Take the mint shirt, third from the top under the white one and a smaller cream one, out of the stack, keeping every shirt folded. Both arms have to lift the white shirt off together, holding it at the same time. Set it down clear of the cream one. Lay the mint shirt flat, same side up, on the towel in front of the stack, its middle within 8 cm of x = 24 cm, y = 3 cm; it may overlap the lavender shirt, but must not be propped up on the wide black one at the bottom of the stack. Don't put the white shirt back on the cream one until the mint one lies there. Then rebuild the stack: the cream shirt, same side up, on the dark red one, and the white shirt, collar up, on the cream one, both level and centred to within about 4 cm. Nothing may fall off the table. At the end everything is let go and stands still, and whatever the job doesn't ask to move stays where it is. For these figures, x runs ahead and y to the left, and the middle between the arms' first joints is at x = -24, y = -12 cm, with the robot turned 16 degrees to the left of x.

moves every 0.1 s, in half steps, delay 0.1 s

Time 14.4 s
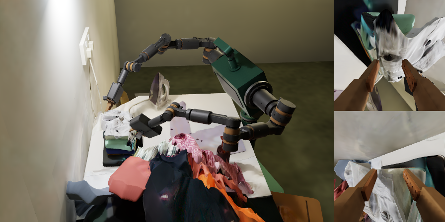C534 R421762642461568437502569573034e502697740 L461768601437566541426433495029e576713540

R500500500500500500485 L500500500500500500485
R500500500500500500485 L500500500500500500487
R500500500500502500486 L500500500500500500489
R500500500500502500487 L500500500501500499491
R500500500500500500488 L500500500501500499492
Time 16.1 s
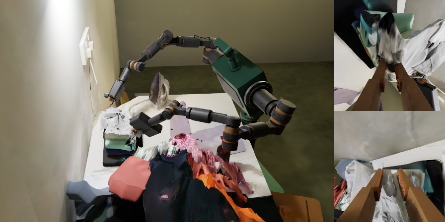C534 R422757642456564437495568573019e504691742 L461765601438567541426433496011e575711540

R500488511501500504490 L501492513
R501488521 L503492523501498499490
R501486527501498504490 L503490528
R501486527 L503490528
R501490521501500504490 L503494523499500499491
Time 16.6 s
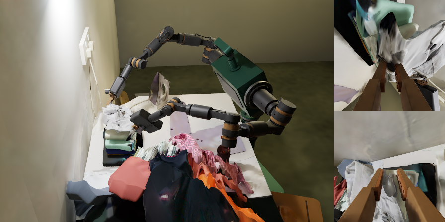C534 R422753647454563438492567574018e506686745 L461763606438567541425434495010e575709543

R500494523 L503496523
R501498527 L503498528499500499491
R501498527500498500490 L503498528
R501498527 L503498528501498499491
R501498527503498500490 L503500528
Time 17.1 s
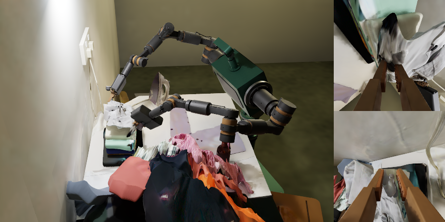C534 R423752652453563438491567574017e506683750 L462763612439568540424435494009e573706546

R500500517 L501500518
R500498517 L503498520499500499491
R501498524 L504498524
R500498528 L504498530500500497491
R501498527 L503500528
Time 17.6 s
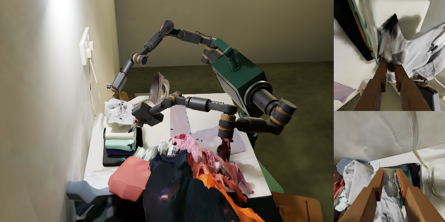C534 R423752659454564438490566575017e506681756 L463763619439569540423436493009e572703551

R501498527501498501490 L503500531
R500498517 L503498520
R500498517 L503498517501498499491
R501500524 L503498523
R503500528503500500490 L503498528
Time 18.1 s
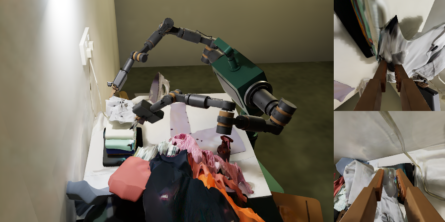C534 R423752665454564438489565575017e506679761 L464763625440569540422437492009e571701555

R501498527 L504498530499500499491
R501498527 L504500530
R501498518 L501500521
R500498517500498500490 L501498518
R500498523 L503498525500498497491
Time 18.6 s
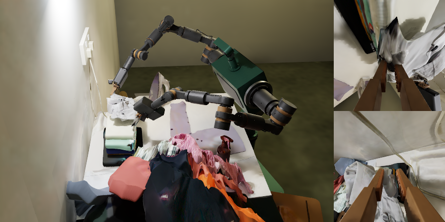C534 R424752671454565439489564576016e506677767 L465763631441570539422438492009e569699560

R501500527503500500490 L504500530
R501500527 L504498530
R501498527 L503498528
R501498518 L501498518
R501498516500498500490 L501500518501500499491
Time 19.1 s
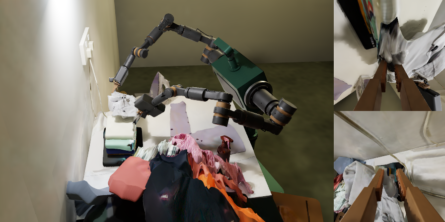C534 R424752678455566440489563577016e507676772 L465763638441571539421440491009e568697565

R500498523 L503500525
R501500527501498501490 L504500530500498497491
R501500527 L504500530
R501498527 L504498530
R501498518 L501498518
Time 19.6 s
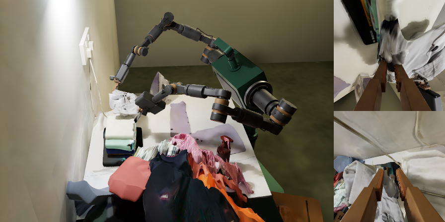C534 R425752684455566440488562577016e507675778 L466763644442572538420441490009e567696570

R501498518503500500490 L501498518
R501500524 L503500525500500497491
R501498527 L504500530
R501498527500498500490 L504498530
R503500525 L504498530500498500491
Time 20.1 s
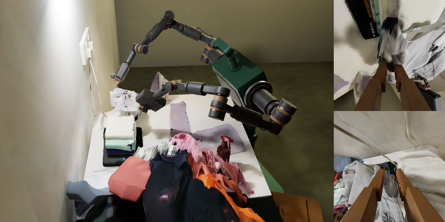C534 R425752690455567440488561578016e508675782 L467763651443573538419442490009e567696575

R501500516 L501498518
R500500517503498500490 L501500518
R501498524 L503500525500500497491
R501498527 L504500530
R501498527 L504498530
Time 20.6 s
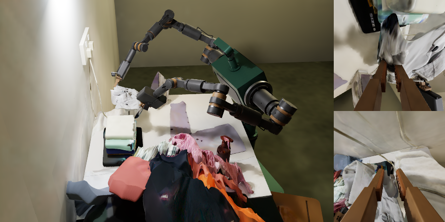C534 R426752695456567440487561578016e508675788 L468762657443573537419443489009e566695581

R501500527 L504500530
R500498517501500501490 L501500518
R501498516 L501500518500498497491
R503500523503498500490 L503500525
R501500527 L504500533
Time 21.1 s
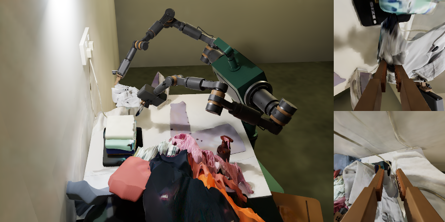C534 R426752701456568441486560579016e509675793 L468763663444574537418444489009e565696586

R501498527 L504500530
R501498527 L504500527500500497491
R501498516 L501500518
R500510511501498499490 L501508516
R500520514 L503520514e501498518
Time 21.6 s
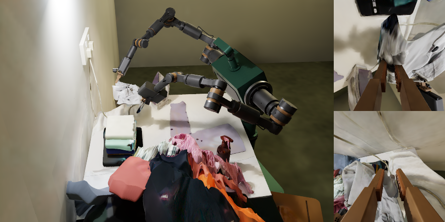C534 R426752707457568441487560579016e510675798 L469762669445575537417445488009e565696591

R501522516 L503524517e503498523
R501522516501500499490 L501522516
R501520513 L503520514501498499491
R500522508500500497490 L503522511
R501526507 L500526508
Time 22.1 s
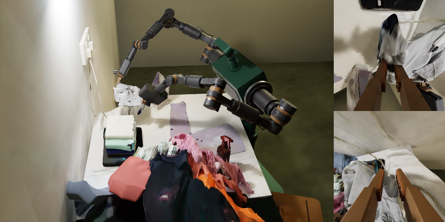C534 R427758711458570442487559580016e509678800 L470768673445575537417445487009e565697596

R500528506501500496490 L501528507
R501528507 L501528507
R500528506 L501528507
R500518503 L501518504e503498517
R500518503500500497490 L500518503e503496520
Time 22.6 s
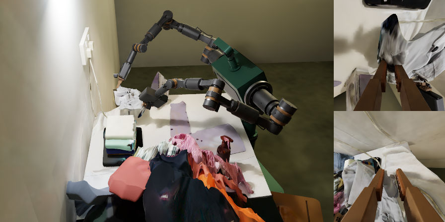C534 R427765713460571442488558580016e507681801 L470775675445575537417446487009e564699599

R501524504501500496490 L499522504
R500526506 L501528507
R500526506500500497490 L501526507
R501528507 L501528507
R501516504500500497490 L501518504
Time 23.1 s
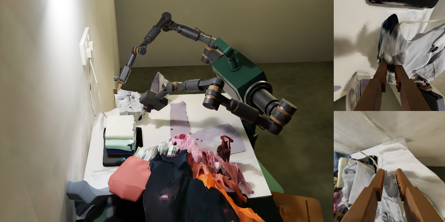C534 R427771714462573443489558581016e505684801 L470781676445575537417446487009e564700602

R500518503 L501518504
R499524504500500497490 L500524506e501506521
R500528506 L500528506499500499491e503508525
R500526506501502496490 L501526507
R500526506 L501528507
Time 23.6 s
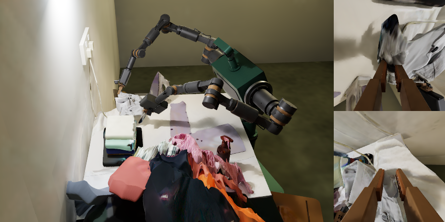C534 R427778716464574443490557581016e503687802 L470787677445575537417446487009e564703606

R500518503 L501518504
R501518501500500497490 L501518504
R501522504 L500524506501498499491
R500524506499502496490 L501526507
R500522506 L501522507
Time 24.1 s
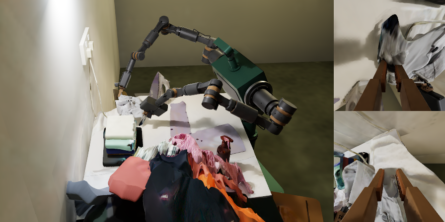C534 R427784717465575444491557582016e501690802 L470793679445575537417446487009e563706609

R500520503500500497490 L501520504
R500518503 L501520504
R500512503 L500514503e503504517
R500512503 L500512503e503504517
R500512503 L500512503
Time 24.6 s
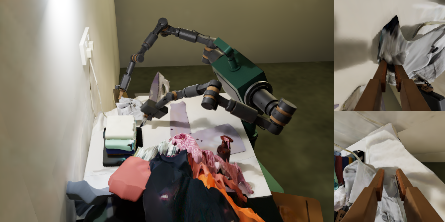C534 R428789718467576444491557582016e500693802 L470799680446576537416447487009e563708612

R501510501 L500512503
R501510501500502497490 L500512503
R499510501e494514508 L500510503
R499508501e496516510 L500510503
R501508501 L501508504
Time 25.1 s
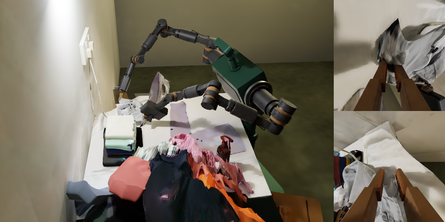C534 R428791718467576445492556582016e499695803 L470801680445575537417446487009e563710613

R500508500 L500508503
R500506500 L500506503
R500504500 L501506501
R500504500 L501506501
R500504500 L500506503
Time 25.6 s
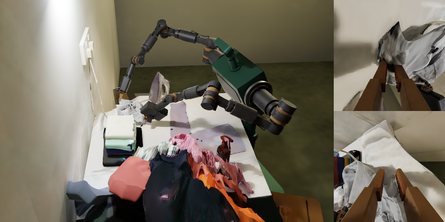C534 R427793719467576444493557582016e499697803 L470803681445575537417446487009e563711614

R500504500 L500504503
R500504500 L501504501
R501504501 L501506501
R501504501 L500506500
R500504500 L501506501
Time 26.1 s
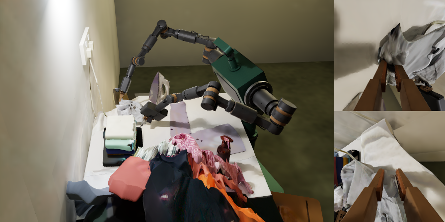C534 R428794719467576444493557582016e498697803 L470803681445575537417446486009e563712615

R500504500 L500504503
R499504501 L499504501
R500504500 L501506501
R500504500 L501506501
hold
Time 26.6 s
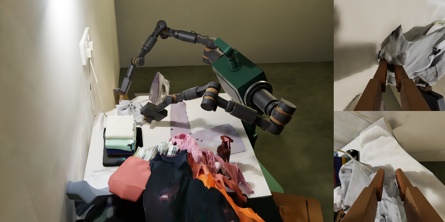C534 R428795719467576444493557582016e498698804 L470804681445575537417446486009e563713615

hold
hold
hold
hold
R500500500500500500525 L500500500501500499534
R500500500500500500526 L500500500501500499534
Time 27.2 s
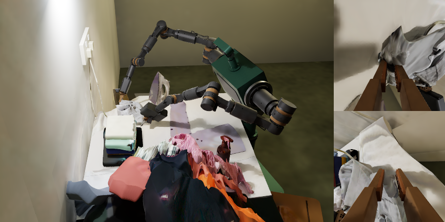C534 R428796719467576444494557582019e498698803 L470805681445575537417446486012e563713615

R500500500501498501518 L500500500500500500527
R500500500501498501507 L500498500499500501515
hold
hold
hold
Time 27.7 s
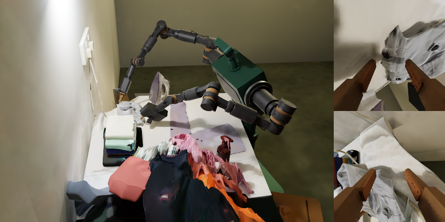C534 R428795719467576444494557582040e498698803 L470805682445575537417446485042e563713615

hold
R503490506 L504490496
R504480510 L509480494
R504474510 L509472492
R506474511 L510472493
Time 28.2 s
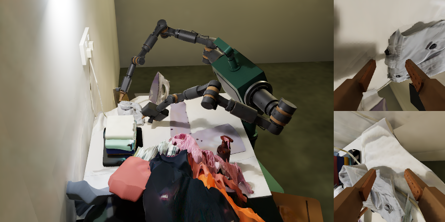C534 R429793720467576444493557582040e499697805 L472804681446576537417447486042e564710615

R507476510 L509474492
R504478507 L507472493
R501480504 L504470496
R500480503 L504470496
R500478503 L504472496
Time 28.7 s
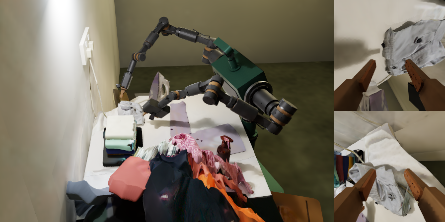C534 R430787722467576444493557582040e502693807 L474796680445575537417446486042e565703613

R500480503 L504472496
R501480501 L504472496
R501480501 L504470496
R500480503 L504470496e511476503
R500480503 L504470496e513476504
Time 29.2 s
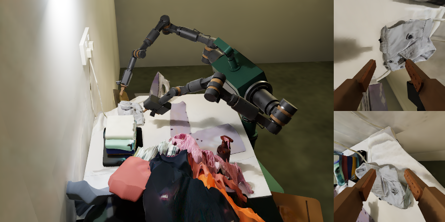C534 R430782722467576444493557582040e503691808 L475789679446575537417447486042e567697611

R500480500 L503472497
R500480500 L503472497
R500480503 L503470497
R500480503 L504470496
R501480501 L506472497
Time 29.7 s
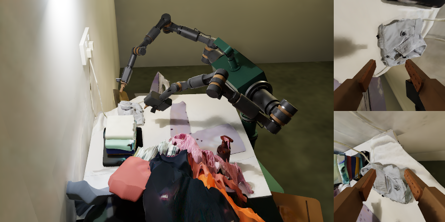C534 R430777723467576444493557582040e505689809 L476782678445575537417447486042e570692611

R500480500 L504472496
R500480500 L503472497
R500480503 L503470497
R500478503 L504470496
R500480500 L504470496
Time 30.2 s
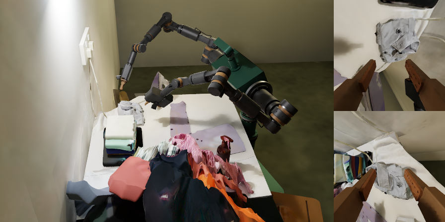C534 R431772723467576444493557582040e507687810 L478775677445575537417447486042e571687608

R500480500 L503472497
R500488500 L501486499
R499496501 L500496500
hold
hold
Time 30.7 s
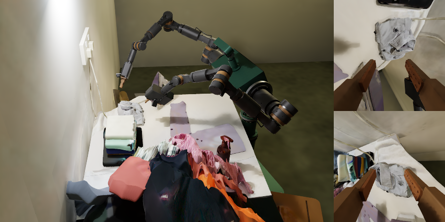C534 R431769723467576444493557582040e507685810 L478771676445575537417447486042e573685607

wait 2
R500500497e497500497
R497500491501502499500e496500490
R493502482504502499500e490500479
R489502472507502501500e488498470
R489502463507504501500e486498460
R488500453506506503500e485496453
R486498443507506504500e483498446
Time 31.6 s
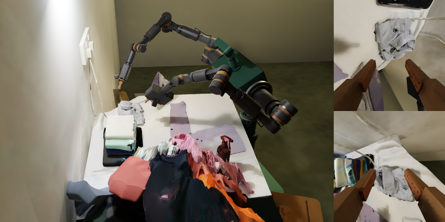C534 R428769717465578449496553584040e505685803 L478771676445575537417447486042e573685607

R486498435508506506500e482500439
R489496426506506506500e484500435
R492492418504506507500e485500431
R494490411503506509500e488502428
R501488404500504508500e491504428
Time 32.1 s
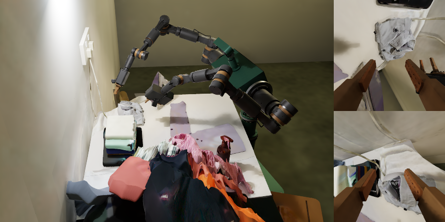C534 R424768699457579456499549587040e501685787 L478771676445575537417447486042e573685607

R505486400499504510500e492506429
R511486397496504510500e496506431
R518486398493502510500e499506434
R521484401493500510500e501506438
R523484407493500507500e502508442
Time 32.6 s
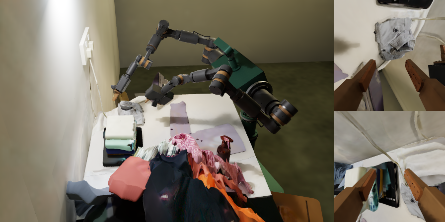C534 R426763673448572455499552585040e500686769 L478771676445575537417447486042e573685607

R526486415491500506500e505508448
R526488427491500506500e505506456
R523490441494500506500e505506465
R519494456496498504500e503504475
R512496475e502502484
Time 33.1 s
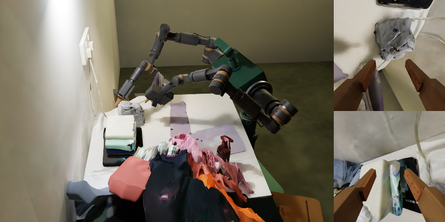C534 R432760653444566450496558581040e500688758 L478771676445575537417447486042e573685607

R504498490e501502493
hold
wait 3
L489496466491500503500e501494493
L460484377470496507500e510478479
L437462273448492512500e520458466
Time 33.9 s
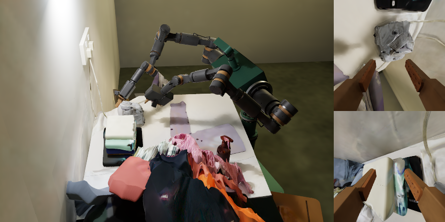C534 R433759651444566449495558581040e501688756 L477771670445577532417445489042e574683605

L439434207436490512500e533444456
L464418193436486507500e537442455
L491420234449486500500e534452461
L506444332469490497500e524468473
L505474434489494500500e511486489
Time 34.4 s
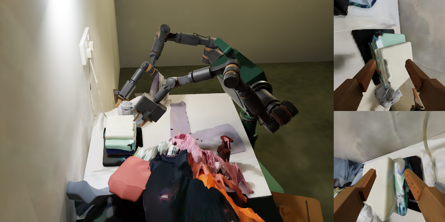C534 R433759651444566449495558581040e501688756 L467754601440579486420441512042e580672596

L500496489
hold
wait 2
R497508500 L497510500500502500506
R496516499 L496524501500502500506
R496518499500502500500 L496530501
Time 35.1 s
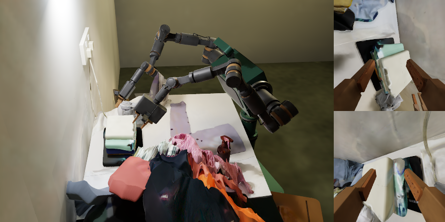C534 R432760651444566449495558581040e500689756 L467753596440578484420441513046e581671595

R496518499 L494530500
R497518497 L494528500
R497514497 L497518500
R496514499500502500500 L497518500
R496516499 L494524500
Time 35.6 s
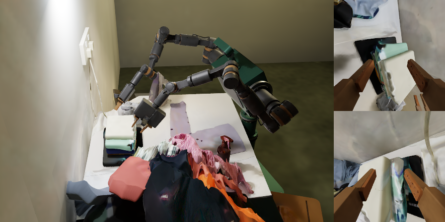C534 R431764651443565450496558581040e499691754 L466760597440578484420441513048e579674596

R496518499 L494530500
R496518499 L494530500500502500500
R496520499499502499500 L496530499
R497512500 L499520499
R496512499 L497518500
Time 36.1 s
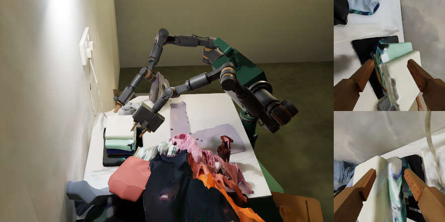C534 R430769650443565450497559581040e498694753 L464766596439578484420441514048e576677597

R496516499 L494522500
R496518499501502499500 L494526500
R497516497 L496524501500502500500
R497514497 L497522500
R496512499 L497520500
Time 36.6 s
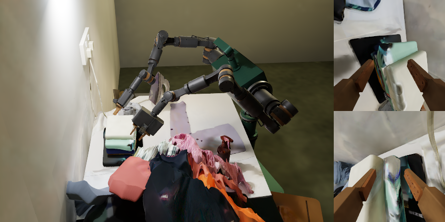C534 R429772649443566451498559581040e498696752 L463772597439578485421441514048e574680598

R497510500 L497516500
R499510499 L497514500
R497512497 L496512499
R496512496 L496512499
R497510497 L496512499
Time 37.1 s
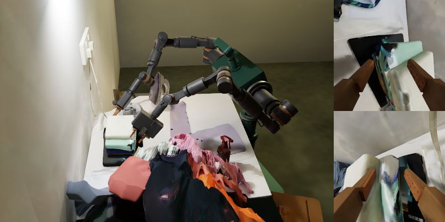C534 R428775649443566451498559581040e497698751 L462776596440578485420441514048e572682599

R497508497 L497512500
R497508497 L497510500
R499508499 L497508500
R499508499 L497506500
R499506499 L497506500
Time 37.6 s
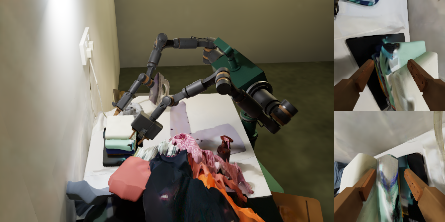C534 R428777648443566451498558581040e497700750 L462779596440578485420441514048e571684599

R499506499 L497506500
R499506499 L499506499
R499506499 L499506499
R499504499 L497506500
R499504499 L499506501
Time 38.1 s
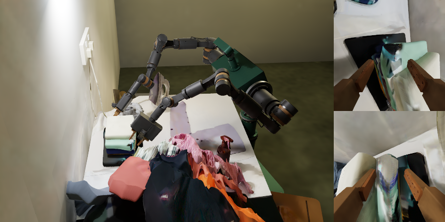C534 R427778648443566451498559581040e497701749 L461780596440578485420441514048e570685599

R499504499 L500504500
R499504499 L499504499
R499504499 L499504499
R500506500 L497506500
R500506500 L497506500
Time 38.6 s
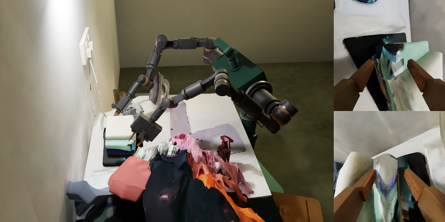C534 R427779648443566451498559581040e497702749 L461781596440578485420441514048e570686600

R499504499 L499506499
R499504499
hold
hold
hold
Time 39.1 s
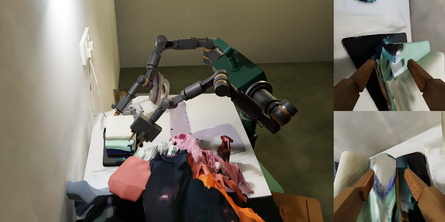C534 R427780648443566451498559581040e496703748 L460782596440578485420441514048e569687600

hold
R500500500500502500493 L500502500500500500493
R500500500500502500493 L500502500500500500493
R500500500500500500485 L500500500500500500485
R500500500500500500485 L500500500500500500485
R500500500500500500485 L500500500500500500485
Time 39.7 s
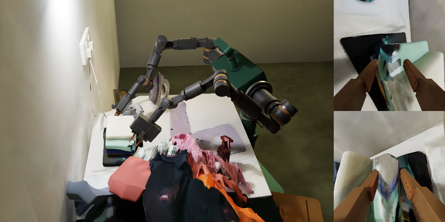C534 R427780647443566451499559581026e497703748 L460782596439578485421441514033e569687600

R500500500500500500486 L500500500500500500485
R499500501500500500488 L500500500500500500485
R500500500500500500491 L500500500500500500487
R500500500500500500495 L500500500500500500490
R500500500500500500495 L500500500500500500490
